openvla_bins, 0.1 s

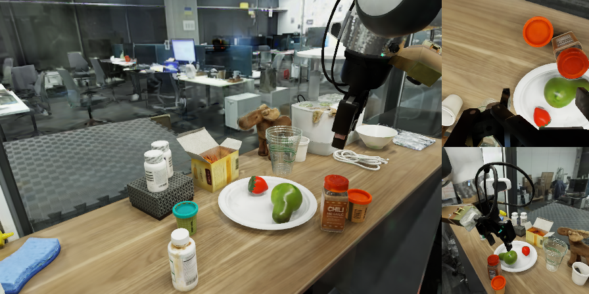R 237 -20 556, -1 82 58, -56 47 -68, 71. Camera 376, -4 -93 -37

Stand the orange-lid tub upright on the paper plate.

136 133 128 126 121 127 218
